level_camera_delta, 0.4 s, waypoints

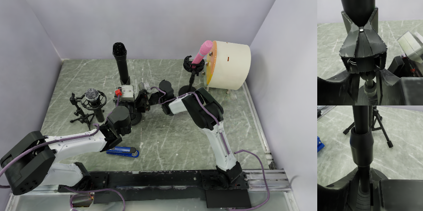R -119 772 450, -96 0 -29, -29 -1 96, 16. L -121 652 453, -3 2 100, 100 4 3, 24. Camera 855, 2 85 52, 100 -2 0

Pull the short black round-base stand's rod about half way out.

R503518495494501495484 L495527495491499510515
